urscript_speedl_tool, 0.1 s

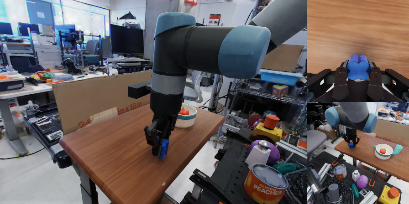R 40 252 325, 0 100 0, 53 0 85, 34. Camera 300, 3 37 93, 100 -8 0

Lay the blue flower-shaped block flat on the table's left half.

speedl(in_tool([-0.004, -0.008, 0.056, 0.00, 0.00, 0.00]), a=5)
rq_move(255)
